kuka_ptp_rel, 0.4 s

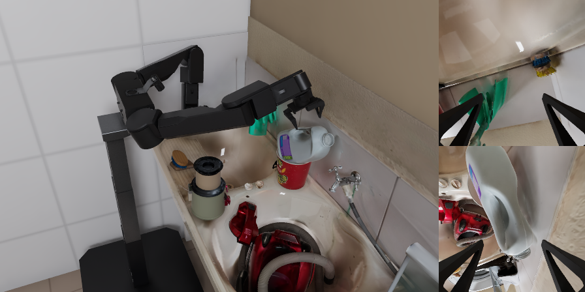R joints -113 34 103 -38 -64 81 59, 600 -364 618, 34 -10 -94, 93 -8 35, 99. L joints -81 -163 16 114 -13 -39 -80, 450 226 331, 94 0 -34, 10 95 29, 99. Camera -212 -1445 1393, 31 76 -56, 93 -38 0

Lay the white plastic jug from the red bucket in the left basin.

R: PTP_REL {A1 1.36, A2 -0.64, A3 -1.97, A4 1.93, A5 4.34, A6 2.05, A7 -2.43}
R: GRIP(99.7)
